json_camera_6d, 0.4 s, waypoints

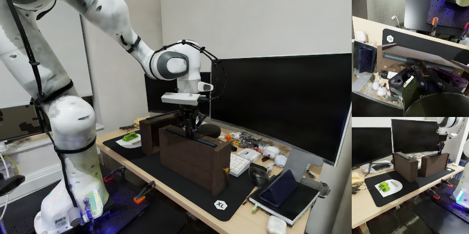R 57 68 714, 3 95 30, -86 -13 50, 19. Camera 488, -3 -96 -29
{"arm": {"position": [0.057, 0.068, 0.714], "rotation": [-0.516, 0.271, -0.813, -0.856, -0.129, 0.501], "gripper": 0.019}}

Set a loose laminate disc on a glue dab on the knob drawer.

{"arm": {"position": [0.052, 0.057, 0.715], "rotation": [-0.514, 0.268, -0.815, -0.857, -0.124, 0.500], "gripper": 0.000}}
